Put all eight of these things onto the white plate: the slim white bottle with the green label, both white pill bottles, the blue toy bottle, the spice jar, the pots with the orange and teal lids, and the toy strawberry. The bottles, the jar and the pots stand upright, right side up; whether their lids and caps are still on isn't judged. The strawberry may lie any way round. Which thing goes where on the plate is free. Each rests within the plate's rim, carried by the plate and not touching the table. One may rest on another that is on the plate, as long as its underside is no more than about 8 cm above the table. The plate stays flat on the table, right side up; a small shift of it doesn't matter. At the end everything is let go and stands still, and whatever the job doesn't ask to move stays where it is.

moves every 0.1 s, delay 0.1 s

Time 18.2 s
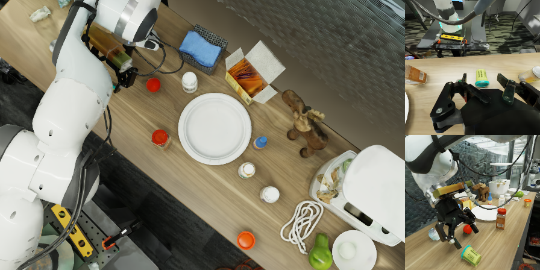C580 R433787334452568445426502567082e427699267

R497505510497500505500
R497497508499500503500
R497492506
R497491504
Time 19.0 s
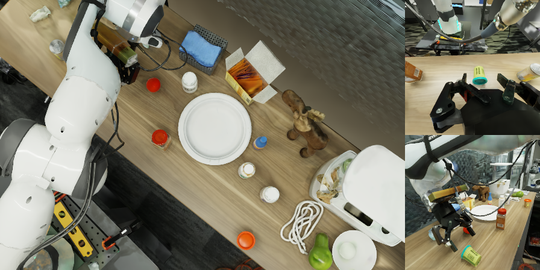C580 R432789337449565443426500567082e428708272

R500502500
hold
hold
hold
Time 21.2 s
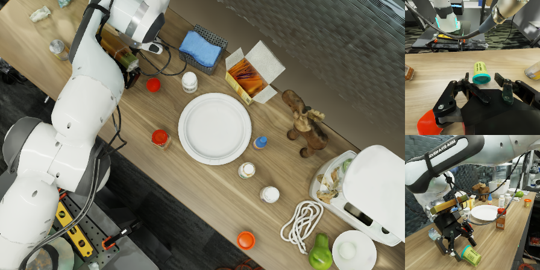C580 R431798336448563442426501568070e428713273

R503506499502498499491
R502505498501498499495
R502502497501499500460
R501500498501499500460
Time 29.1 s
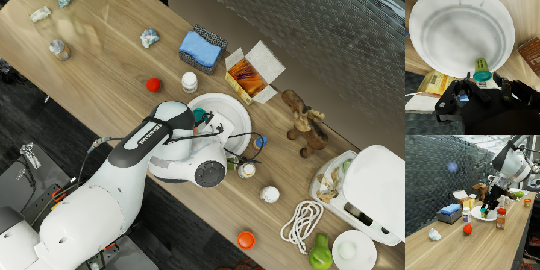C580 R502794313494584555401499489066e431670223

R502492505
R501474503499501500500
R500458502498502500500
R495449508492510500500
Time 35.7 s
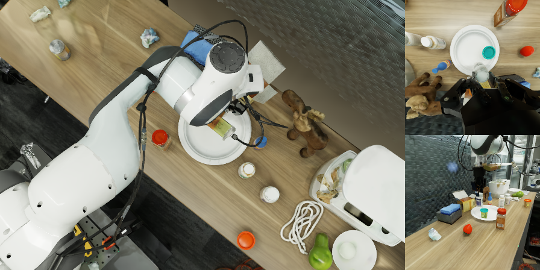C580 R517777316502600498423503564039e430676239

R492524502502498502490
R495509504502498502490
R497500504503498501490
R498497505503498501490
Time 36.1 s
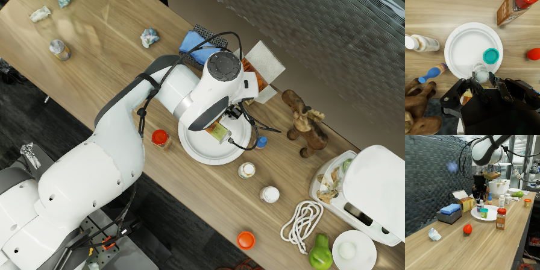C580 R515783315501600498423502563039e431677240

R498498504502498501490
R497498503502498502490
R497498503502498502490
R497498503
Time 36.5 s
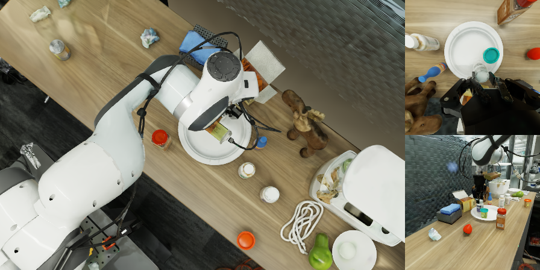C580 R516783316501600498422502563039e431677240

R497498502
R498498501
R499498500
R500498500
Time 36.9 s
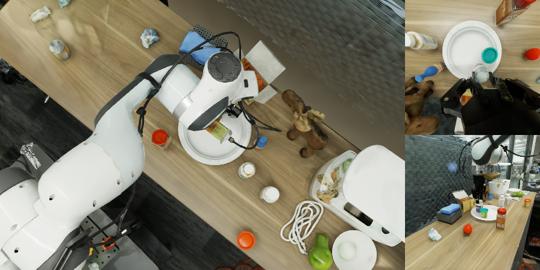C580 R515783317500600500421500562039e431677240

R501498499
R501498499
hold
hold
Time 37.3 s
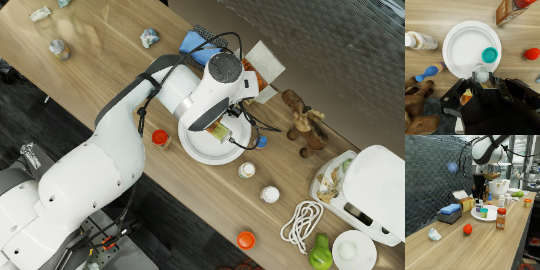C580 R515783316500600500422500562039e432677240

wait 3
R500503501
R500505503
R501508504
R501512505
R502513505
R502514504
R503513504
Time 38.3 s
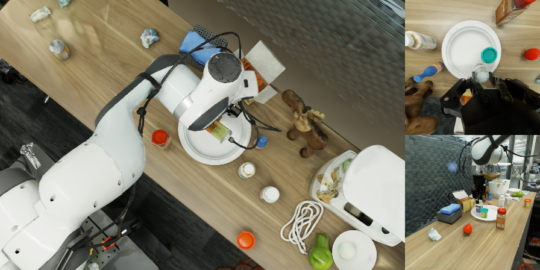C580 R514784317499600500421499562039e432677240

R504510505
R504508505500501499520
R504507505500501499520
R504506505500501499520
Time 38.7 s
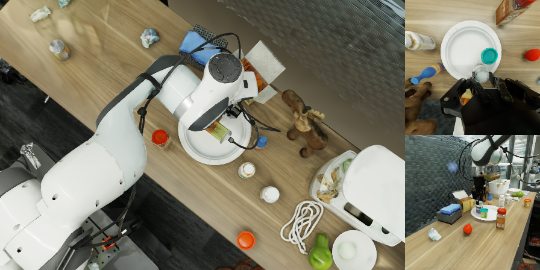C580 R514785317499600500421499562042e432678240

R504506505500501499514
R505501505500501499505
R504495505
R504474502
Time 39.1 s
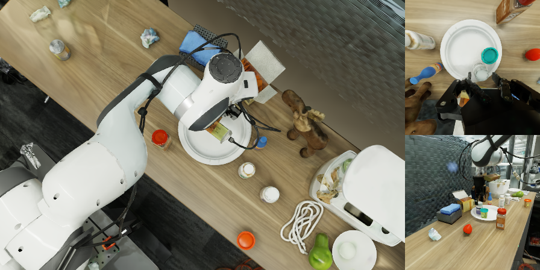C580 R515785317499600500421499562059e432678240

R504455499
R507446482
R511442465
R520457438
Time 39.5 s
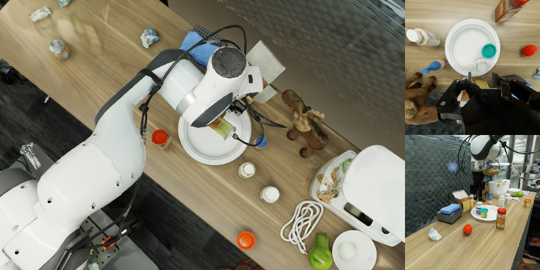C580 R518774317501600501422500562059e431676238

R527473418
R531488405
R530497400
R523501411
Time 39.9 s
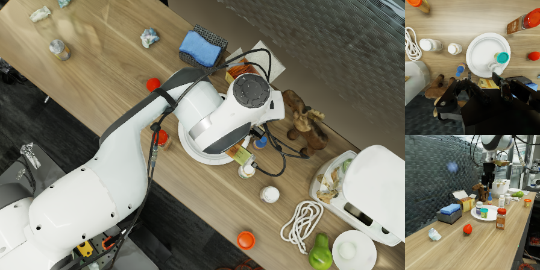C580 R529767297501600500422501563059e431673232

R517501424
R507512449
R499524470
R494527486
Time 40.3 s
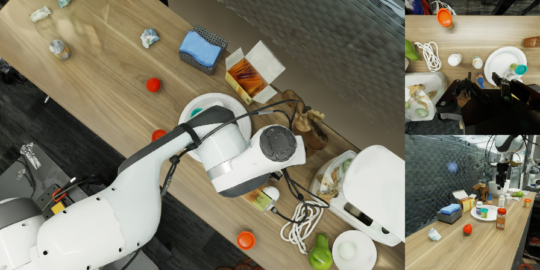C580 R537770273499600499423500563059e432672226

R492527495
R494518497
R496510498
R497503498
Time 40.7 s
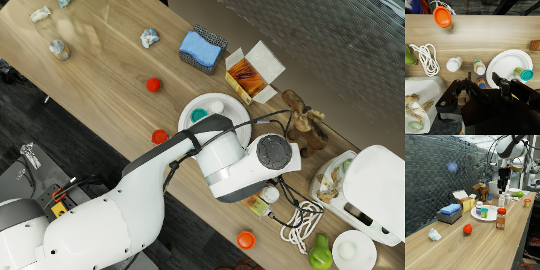C580 R536777272499600499422500563059e433672225

R498500498
R498500498
R497500498
R497500498
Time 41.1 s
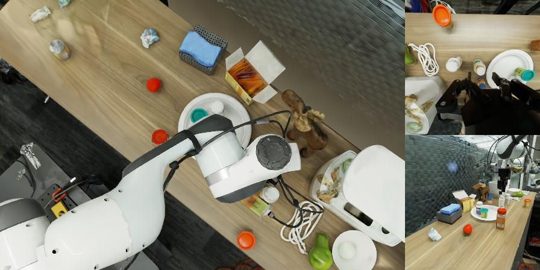C580 R536777273499600499422500562059e433672225

R497499498
R498498498
R498497498
R498497499
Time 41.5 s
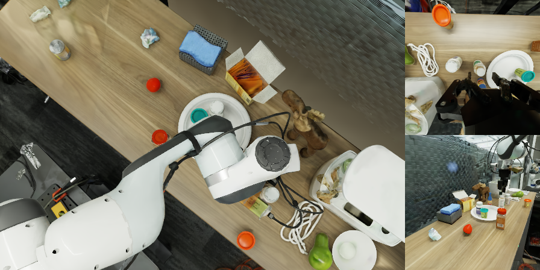C580 R536778272499600500422500562059e433672225

R498498500
hold
hold
hold
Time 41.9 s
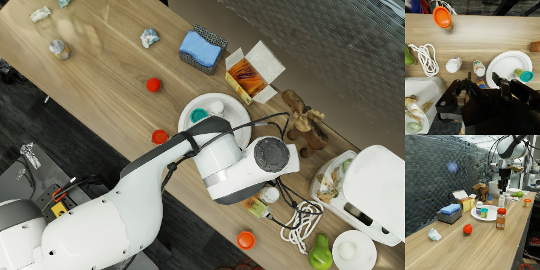C580 R535777272500600500422500562059e432672225

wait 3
R501507500
R501513500
R502519501
R502523502
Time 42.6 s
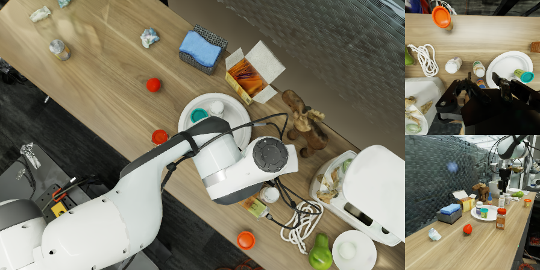C580 R535778272500600500422500562059e432672225

R503519502500500500493
R504514502500500500493
R504508502500500500491
R504505502500500500495
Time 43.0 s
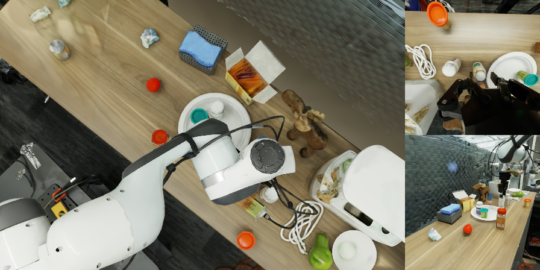C580 R535782272500600500422500562050e433672225

R504504502500500500491
R504504502500500500495
R504504502500500500492
R503503502
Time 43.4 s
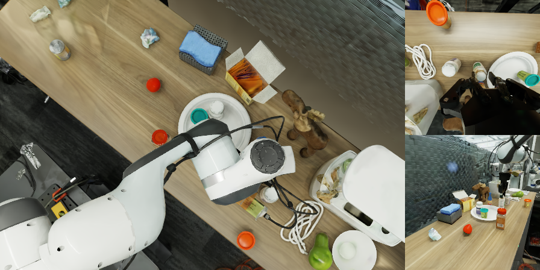C580 R535783272500600500422500562041e434673226

R503501502500500500460
R503500501500500500463
R502499501500500500464
R501499501500500500472
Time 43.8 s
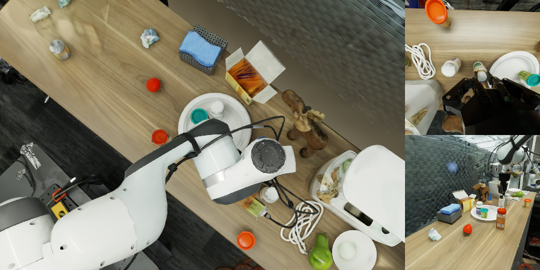C580 R536784272500600500422500562027e434673226

R500498500500500500473
R500498500500500500473
R499493500
R499489500
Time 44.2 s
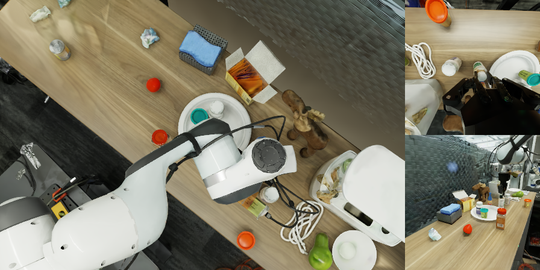C580 R536784272500600500422500562027e434673226

R497471501
R495454502
R483448514
R472448526
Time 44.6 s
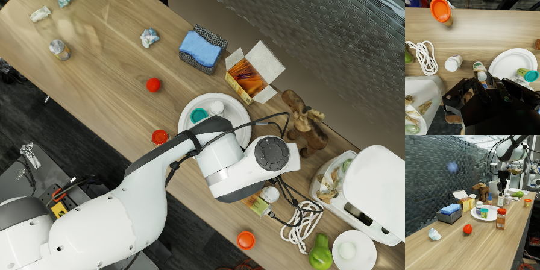C580 R537778274501600500421501562027e433673226

R455464545
R443480560
R440500562
R441516557
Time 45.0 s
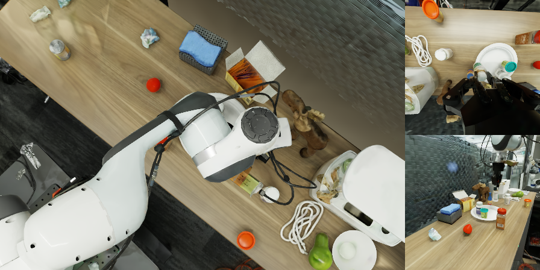C580 R526767292501600502421499561027e428670228

R453529538498502501490
R467538523
R483534508498502499490
R493527498498502498490
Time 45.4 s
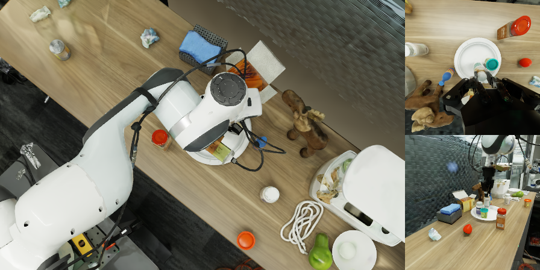C580 R513776305498600501421498561027e426670232

R498515494498502498490
R500505494499501498490
R499500494
R499499494
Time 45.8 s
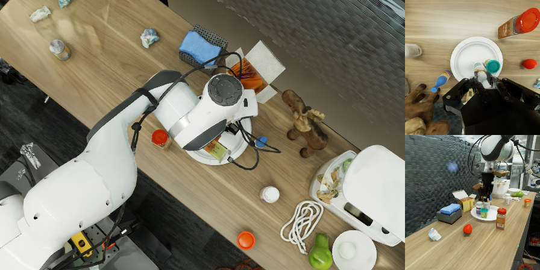C580 R513780305498600501421498562027e427671234

R499499493
R499499493
R498499493
R498498494
R497497495
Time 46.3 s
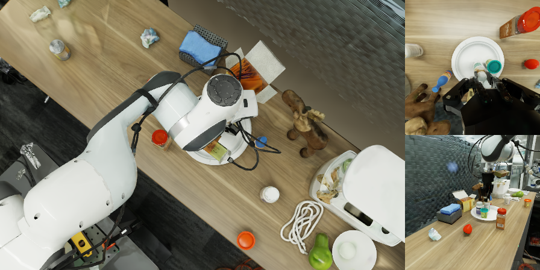C580 R513781304499600500421499562027e427671233

R497496497
R497497499
R498498500
hold
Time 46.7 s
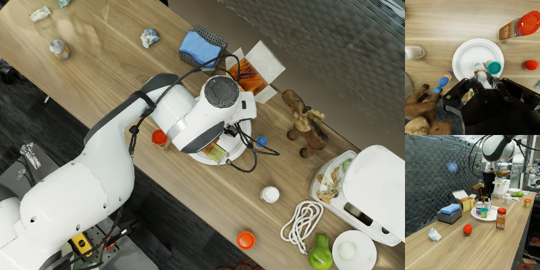C580 R513780303500600500422500562027e426670232

hold
R501502501
R502502501
R502501501
R502501501
R501501501
R501501501
R501501501
R502504500
R502506500
R502509499
R502512499
R502512499
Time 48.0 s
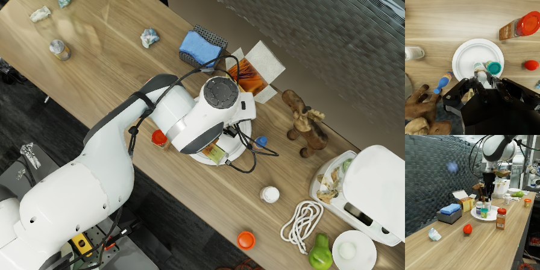C580 R513781303500600500422500562027e426671232

R502511499
R501507499
R501505500
R501503500500500500520
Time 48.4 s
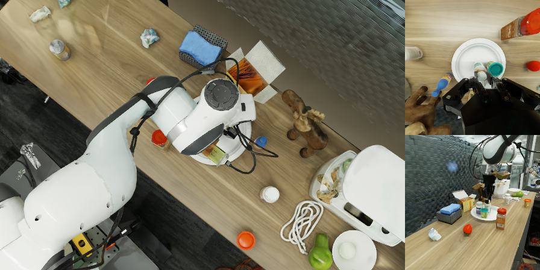C580 R513783303499600500422500562027e427671233

R501502500500500500520
R501502500500500500520
R501502500499500500513
R501495499
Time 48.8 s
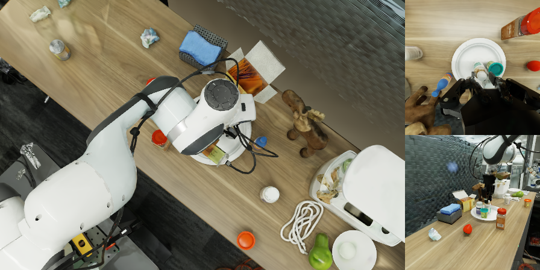C580 R513783303500600500422500562047e427671233

R501489500
R499480501
R497472502
R482475510
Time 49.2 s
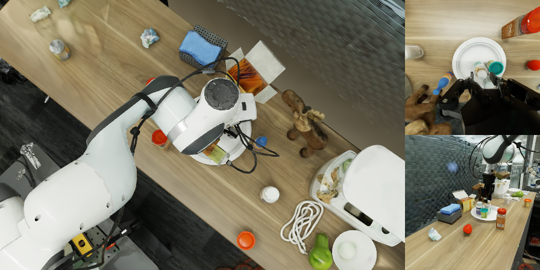C580 R514781303501600501422500562047e427671233

R468480519
R446487534499500501510
R429493544498500501510
R416496550498500501514
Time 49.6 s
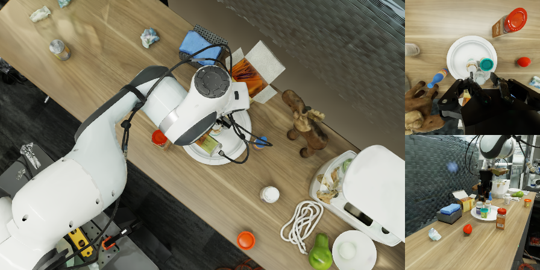C580 R507777311501600501422500562053e424669233

R412496551498500501506
R416495548499500500511
R422495545499501500505
R440500533499501499507
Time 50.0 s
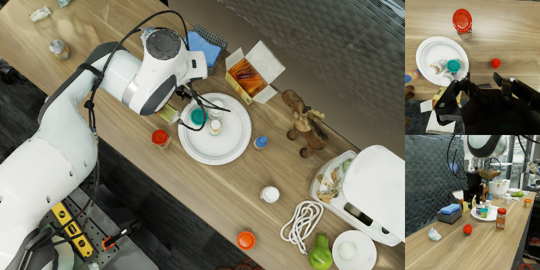C580 R478777331499600501421499562070e417668237

R456507524
R476524510
R490539503
R498541499
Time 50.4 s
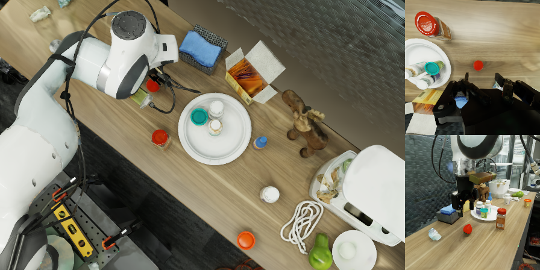C580 R467781337500600501421500562072e415669240

R500537499
R501523500
R501510500
R501502500
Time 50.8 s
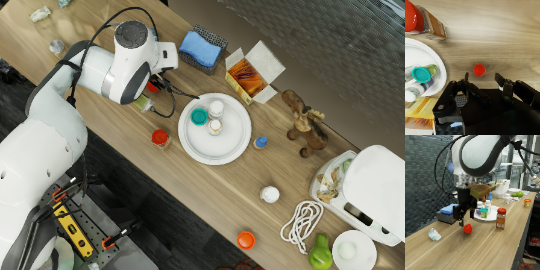C580 R467790337499600500421499562072e417671242

R501498499
R501498499
R501498499
R501498499
hold
R499498500
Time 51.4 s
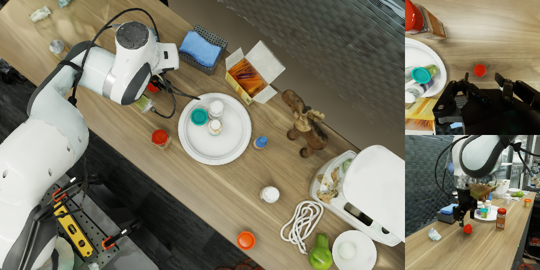C580 R467790337500600500422500562072e417671243

R499498500
R499498500
hold
hold
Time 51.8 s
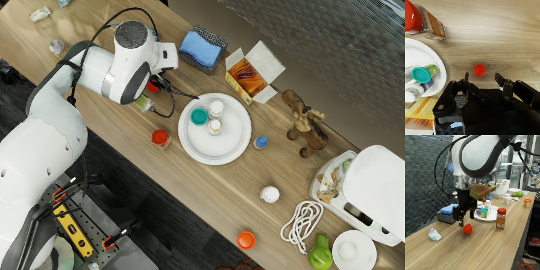C580 R467790337500600500422500562072e417671243

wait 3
R499505499
R499509499
R499524500
R499537501
R500540503
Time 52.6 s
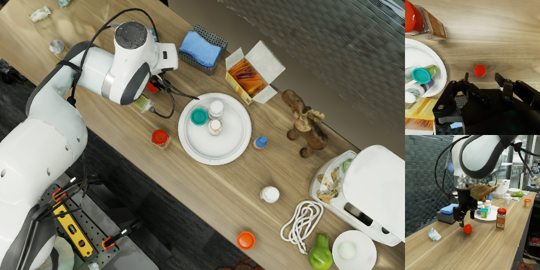C580 R467791337500600500422500562072e417671243

R500537504
R501526505500500501495
R501515505501500500495
R502508505501500500491
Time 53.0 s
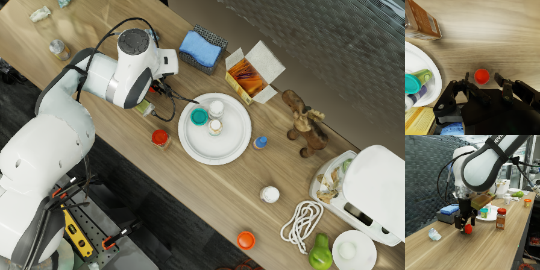C580 R467800336500600499422500562067e419674246

R502505505501500500495
R502505505501500500491
R502505505
R502505504501500500492
